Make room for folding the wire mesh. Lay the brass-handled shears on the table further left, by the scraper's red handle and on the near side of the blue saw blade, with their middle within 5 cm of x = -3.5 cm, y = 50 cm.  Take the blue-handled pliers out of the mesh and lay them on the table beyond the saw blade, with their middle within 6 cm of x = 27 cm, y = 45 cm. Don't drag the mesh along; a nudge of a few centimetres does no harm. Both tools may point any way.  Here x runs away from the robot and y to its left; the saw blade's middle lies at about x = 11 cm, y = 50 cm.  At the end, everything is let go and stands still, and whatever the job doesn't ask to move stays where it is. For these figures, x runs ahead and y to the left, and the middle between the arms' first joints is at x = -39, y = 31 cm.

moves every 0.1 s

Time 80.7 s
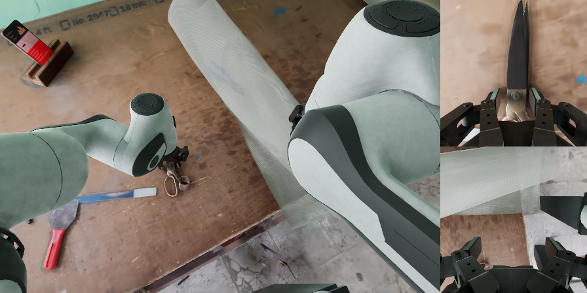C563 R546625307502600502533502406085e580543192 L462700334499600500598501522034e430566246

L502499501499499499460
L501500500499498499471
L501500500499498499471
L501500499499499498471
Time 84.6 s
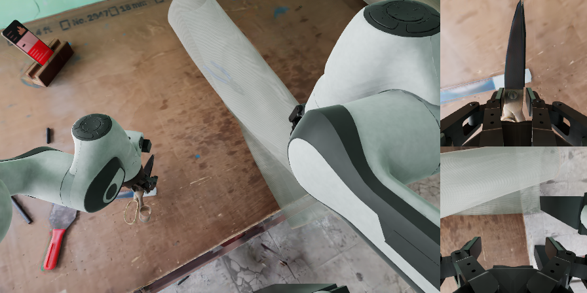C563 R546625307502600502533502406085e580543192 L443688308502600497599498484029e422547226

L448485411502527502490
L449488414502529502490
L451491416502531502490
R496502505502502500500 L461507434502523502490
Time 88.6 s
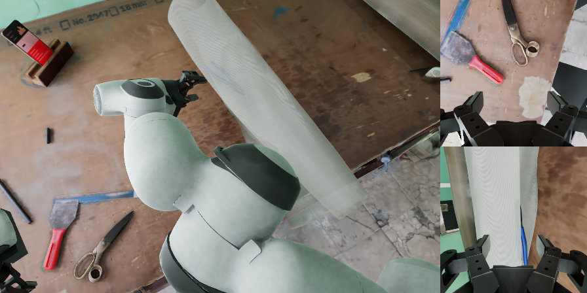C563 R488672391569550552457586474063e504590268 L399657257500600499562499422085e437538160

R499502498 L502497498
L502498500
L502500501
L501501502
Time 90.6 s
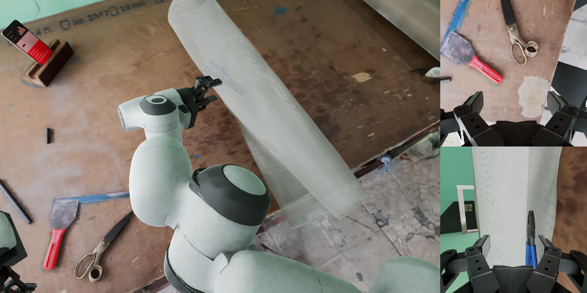C563 R502681397578529555477596482063e499606267 L400656256500600499562499422085e438538158

R517501522506498497489e497527499
R514490519508499496489e496526495
R506475512510499490471
R497467506511498486481
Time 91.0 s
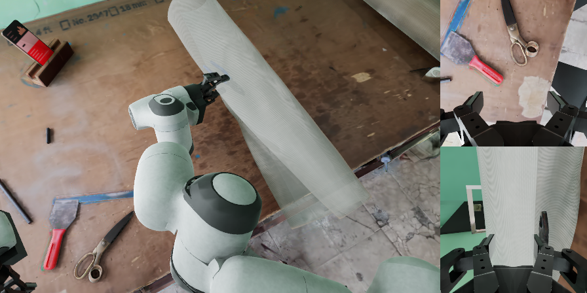C563 R508678402580521556483598488042e498613266 L400656257500600499562499422085e438538159

R495463502510498486468
R497459503509498486484e492518484
R501458505509498486471e494518487
R505460507509499486485
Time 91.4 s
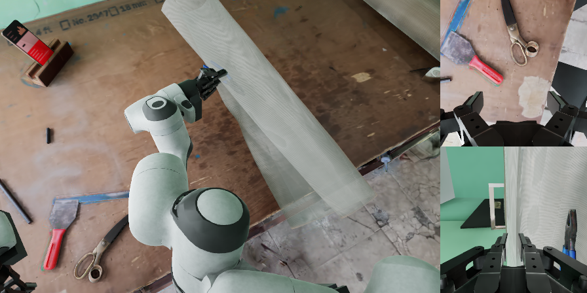C563 R507666402581505559497600496010e496617262 L400656257500600499562499422085e438538159

R509469506504500495484
R510478505499500503500
R509480504494500511500
R510478504490500516500e497462491
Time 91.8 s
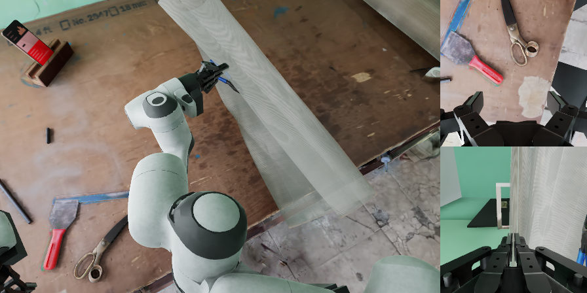C563 R508661404581504559497600497003e496616262 L400656257500600499562499422085e438538159

R510477502488500520497e499454491
R510477501487500521497
R510483498488499519497
R509489497489499516497
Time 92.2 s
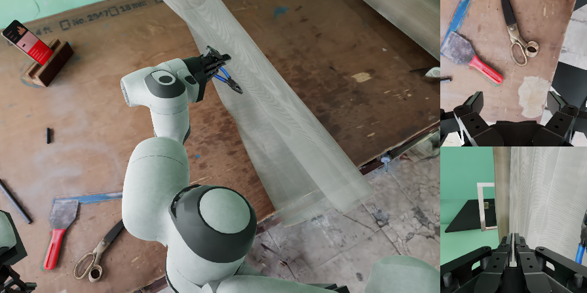C563 R509654406578524557480597487003e496606261 L400656257500600499562499422085e438538159

R508495495491499514497e504467495
R507499495491500512497e504474496
R505502495494500509497
R505504495496500506497
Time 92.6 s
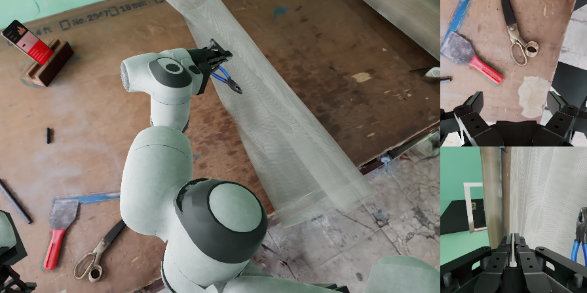C563 R510651406576534556471594482003e497600261 L400656257500600499562499422085e438538159

R505505495497500504527
R505505495497500503527
R500502491497500503527
R495499488498500503514
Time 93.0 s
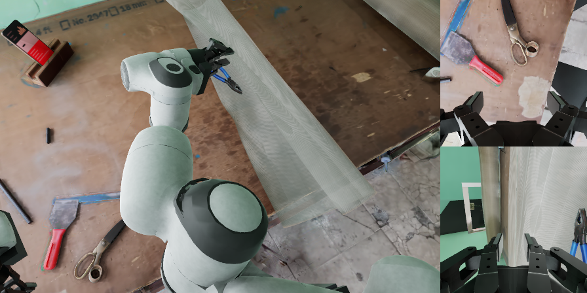C563 R510652406575535555470593481030e497599260 L400656257500600499562499422085e438538159

R482492478498500503500
R471486470499500503500
R465504467495497512500e496479474
R464524469491494521500e500471478
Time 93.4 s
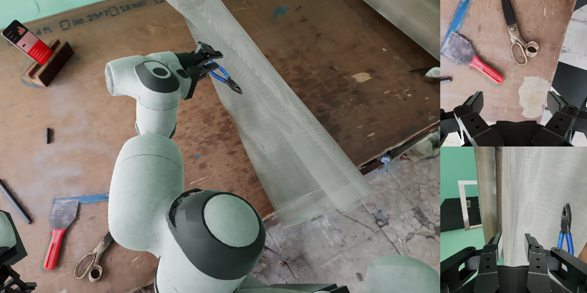C563 R499652400572541557465591478031e496597257 L400656257500600499562499422085e438538159

R470543493488491530500
R475555517485489537500
R480557540484488540500
R481553557483488542500
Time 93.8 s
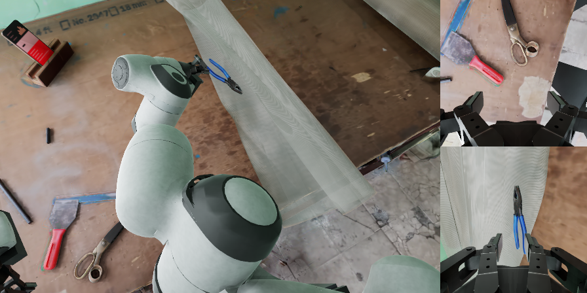C563 R489670402546569556441571461031e500592261 L400656257500600499562499422085e438538159

R488542561487491535500
R492533560491493527500
R501528553496496517500
R506531545499498509500
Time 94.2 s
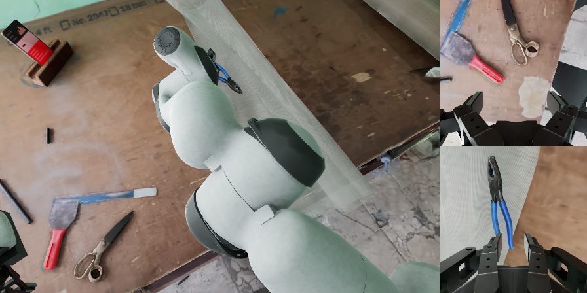C563 R491680418522584549428548450031e513592281 L400656257500600499562499422085e438538159

R506529534501499504500
R503527527
R498518519
R495509514
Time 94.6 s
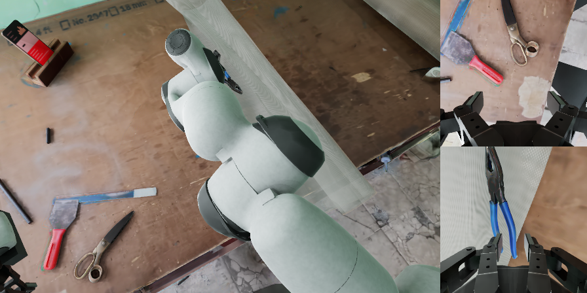C563 R494688423521584549428548450031e516600287 L400656257500600499562499422085e438538159

R495502511
R496499509
R499498508
R500499508
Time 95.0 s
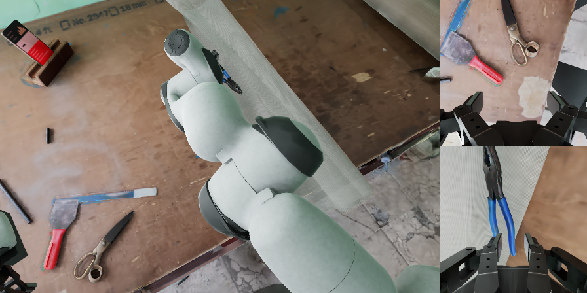C563 R493688424520584550428548450031e517601287 L400656257500600499562499422085e438538159

R501501507
R500502505
R499503503
R498502501
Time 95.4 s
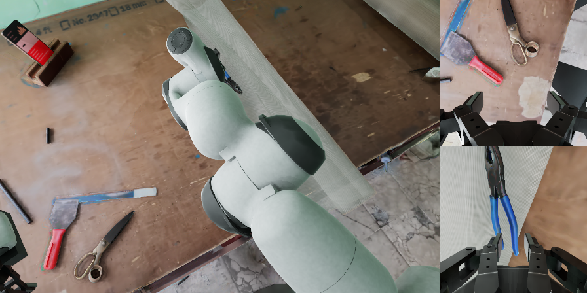C563 R494688426520584550427547450031e518602288 L400656257500600499562499422085e438538159

R498501500
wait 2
R501498499
R501499499
R501499499
R501499499
R501499499
R501499499
R501503502501500501500
R502508506502500502500
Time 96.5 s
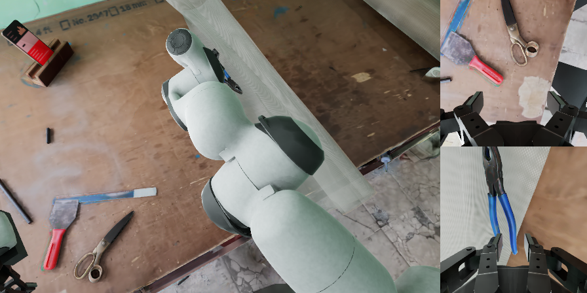C563 R493688426519584551427547450031e518603289 L400656257500600499562499422085e438538159

R503512509503500502495
R503517511503500502495
R502517511502500501494
R500515510
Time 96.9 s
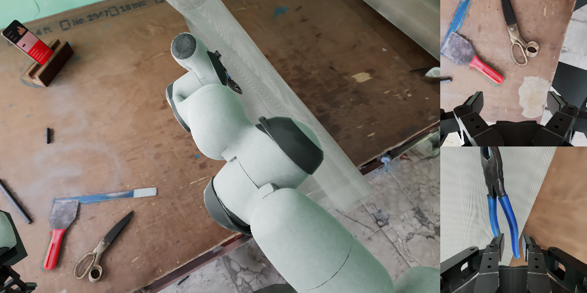C563 R495692428518583553427547451026e519606290 L400656257500600499562499422085e438538158

R498512510
R497510509
R497509509
R498509508
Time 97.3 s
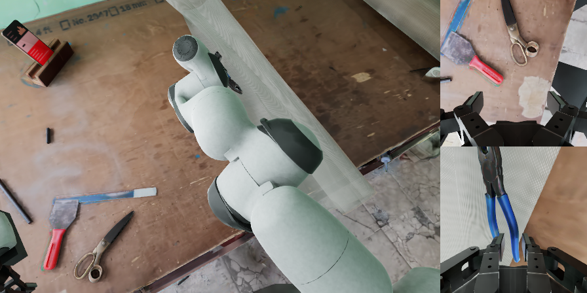C563 R495694430518583554427548451025e520609291 L400656257500600499562499422085e438538158

R498508506
R498506504
R497504502
R497503501
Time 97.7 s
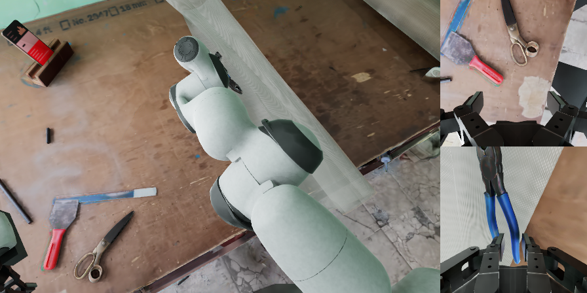C563 R495695431517582554427548451025e521611292 L400656257500600499562499422085e438538158

R497503501
R498503501
R499502501
hold
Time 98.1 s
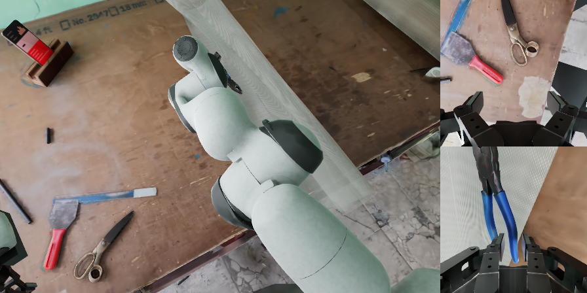C563 R494696432517583553427547451025e522612293 L400656257500600499562499422085e438538158

hold
hold
hold
hold
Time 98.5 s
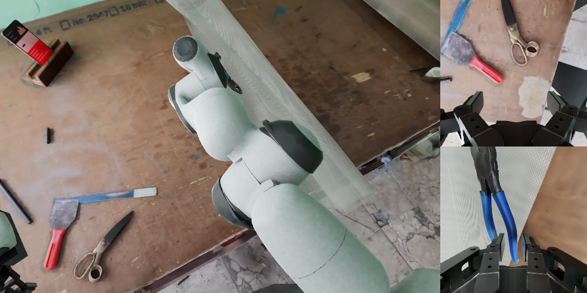C563 R494696432517583554426547451025e522613293 L400656257500600499562499422085e438538158

hold
R502502500500500500495
R502504502500500500495
R502504502500500500492
R501504502
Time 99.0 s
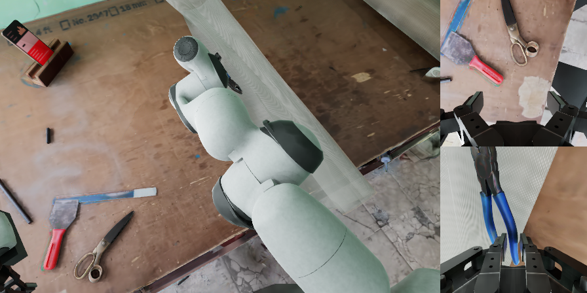C563 R495696432517583553426547452018e522613293 L400656257500600499562499422085e438538158

R500503501500500500481
R499503500500500500484
R499502500500500500485
R498502500500500500486
R498498500500500500486
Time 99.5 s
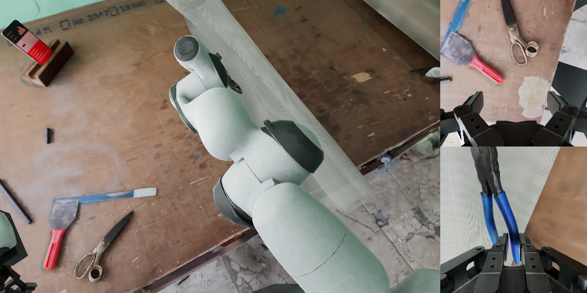C563 R495697432517583553426547452015e522613293 L400656257500600499562499422085e438538158

R498495500
R498490497
R497485494
R496481490
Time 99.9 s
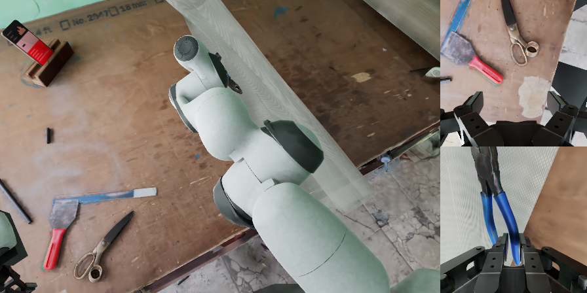C563 R494696432517583553426546452015e522613293 L400656257500600499562499422085e438538158

R496477487
R497475485
R500474484
R504477487
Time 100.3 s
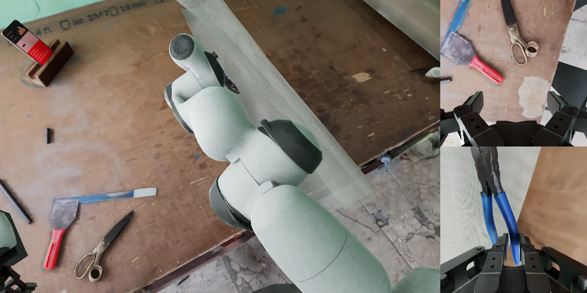C563 R491694430516583553426546451015e521610292 L400656257500600499562499422085e438538158

R507481489
R508484492
R508486494
R507487494
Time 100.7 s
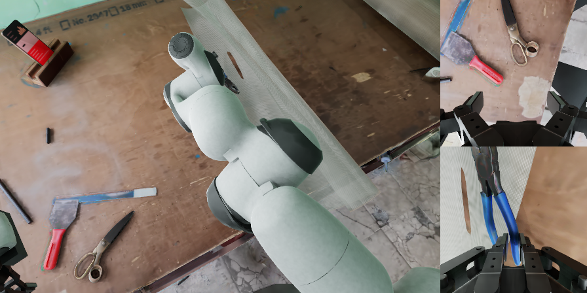C563 R491692429516583553425545452015e520608291 L400656257500600499562499422085e438538158

R507487495
R509489494
R513496492
R516505493498501497490
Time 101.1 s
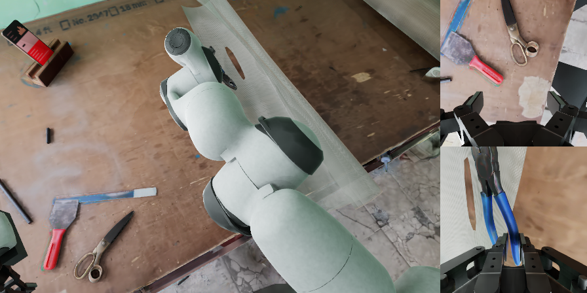C563 R489686429515582555425546452015e518604289 L400656257500600499562499422085e438538158

R517512495498500497490
R514514498499500497490
R508510500
R502505502
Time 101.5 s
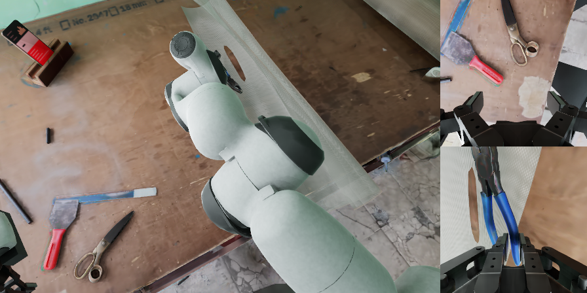C563 R494689427518583553426547452015e518603288 L400656257500600499562499422085e438538158

R496501503
R495499503
R496500503
R497500503
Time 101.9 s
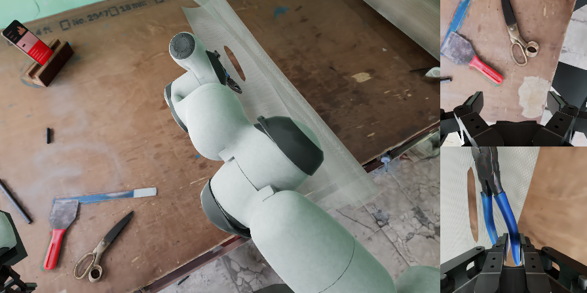C563 R493689427518583553426547452015e518603288 L400656257500600499562499422085e438538158

R498500504
R499500504
R500500504
R500501503
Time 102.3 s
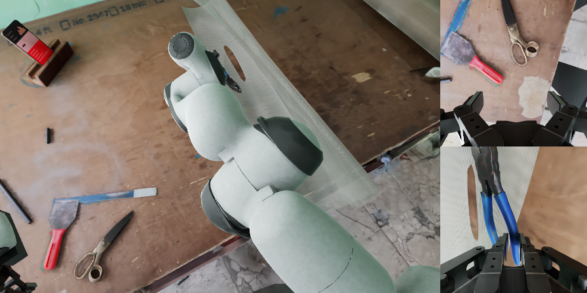C563 R493689427518582554427548452015e518603288 L400656257500600499562499422085e438538158

R501501502
R501501501
hold
hold
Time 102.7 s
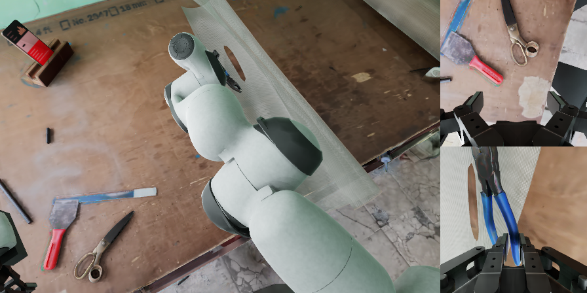C563 R493689428518582554427548452015e518604289 L400656257500600499562499422085e438538158

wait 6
R498497496
R497493494
R490485485
R483478477
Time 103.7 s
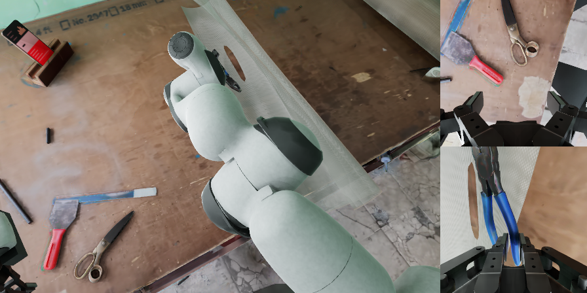C563 R492688428517582555427548452015e517603288 L400656257500600499562499422085e438538158

R468477464
R459479454
R452484445
R450487441498501499490
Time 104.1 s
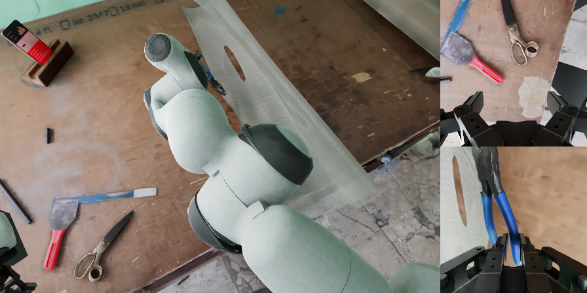C563 R476683418515582555426546451015e511599281 L400656257500600499562499422085e438538158

R451491440499499498490
R454494441499497498490
R456496442500495498490
R458498443500495498490
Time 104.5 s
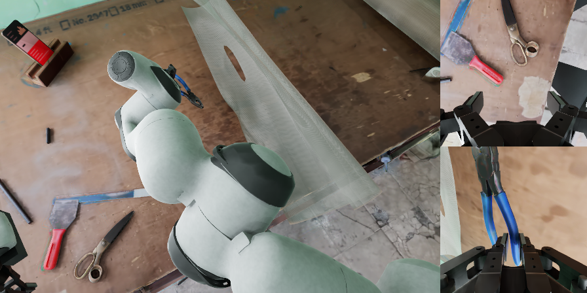C563 R456682402513583555429546447015e504596271 L400656257500600499562499422085e438538158

R458498443500495498490
R457498443500494498490
R456499443500494498490
R456499443500495498490
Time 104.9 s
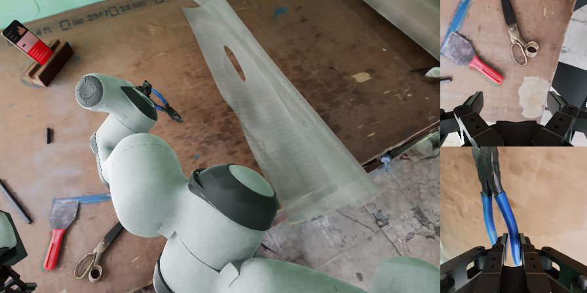C563 R438683386509583556433546442015e499596261 L400656257500600499562499422085e438538158

R456500444500495498490
R455502446501495498490
R454503448501495498490
R451504450502495499490
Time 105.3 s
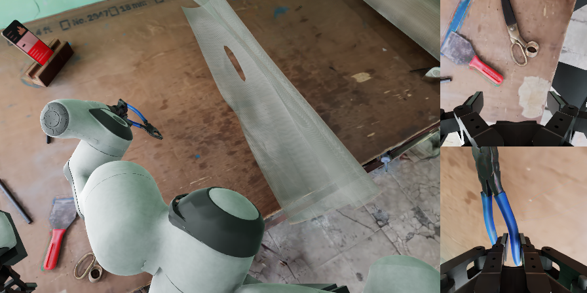C563 R421684368505583555437546437015e495596253 L400656257500600499562499422085e438538158

R449507453502495499490
R448510455502495499490
R459519467502496498490
R469527478502497499490
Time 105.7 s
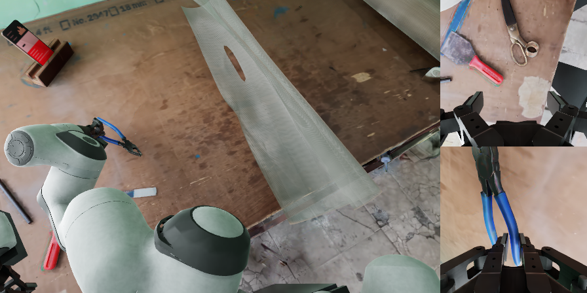C563 R406687354503583555440546434015e492601248 L400656257500600499562499422085e438538158

R484529493503499499490
R494528502
R499521506
R500515508
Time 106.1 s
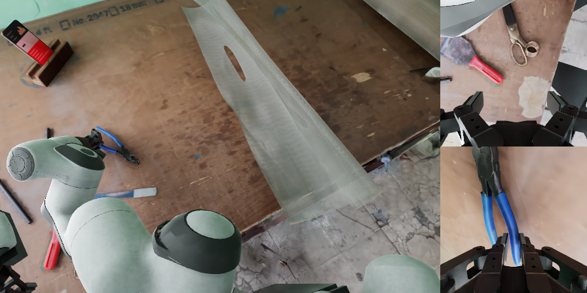C563 R403696351503583556441547434015e492608249 L400656257500600499562499422085e438538158

R499506507
R499501505
R499498503501499500514
R499498502501499500513
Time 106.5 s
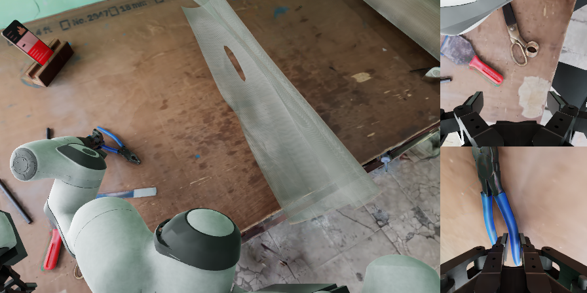C563 R403697352503582557441547434019e492610250 L400656257500600499562499422085e438538158

R499498502501499500513e499505496
R500499502e498506496
R501497498
R501496491
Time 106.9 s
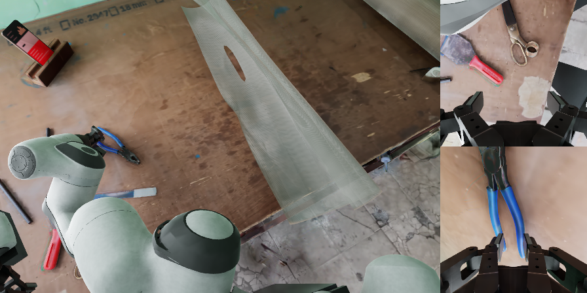C563 R403695353503582558441548435028e492610249 L400656257500600499562499422085e438538158

R501483482
R502470475
R505457472498500499518
R509449471497501499518
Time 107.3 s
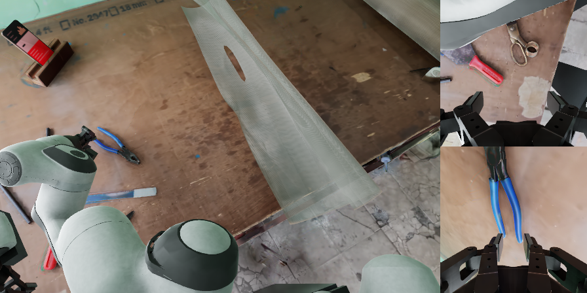C563 R399686349501580560442550436036e491606245 L400656257500600499562499422085e438538158

R513456475496502499521
R516468480495501498508
R517485486495501498500
R516498491496500498500
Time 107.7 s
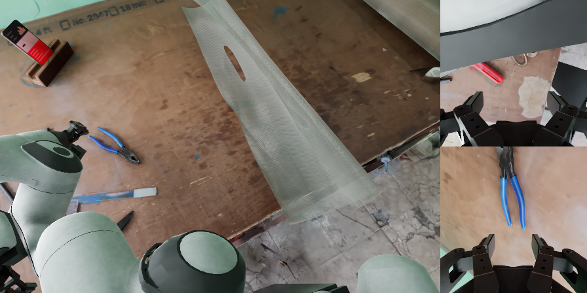C563 R399675345502581559441549436050e491597240 L400656257500600499562499422085e438538158

R515505493497500498500
R513506494497500498500
R511505493497500498500
R509503493
